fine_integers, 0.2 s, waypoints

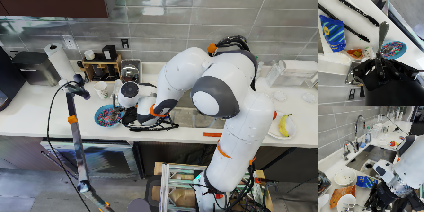R 327 492 325, 37 25 -89, -55 83 1, 9. Camera -267 249 1131, 62 5 -78, 8 -100 0
32726,49170,32530,-7742,25749,1927,936

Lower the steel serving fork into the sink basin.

34267,44275,33443,-7881,26138,2192,0
